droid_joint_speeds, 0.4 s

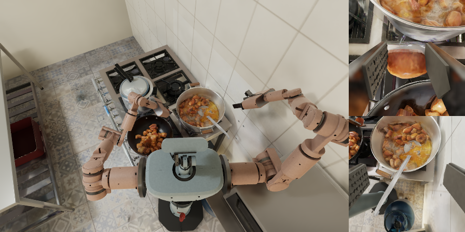R joints 74 82 61 111 47 50 -92, 417 -356 466, 42 38 -83, 55 -83 -10, 82. L joints -135 -86 -64 85 -38 -92 -154, 548 68 202, 32 -45 -84, -86 -50 -6, 39. Camera -199 32 1391, 51 0 -86, -3 -100 -2

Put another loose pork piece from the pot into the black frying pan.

[0.00, 0.00, 0.00, 0.00, 0.00, 0.00, 0.00, 0.00, 0.35, 0.54, -0.23, 0.65, -0.26, -0.30, 0.05, 0.58]
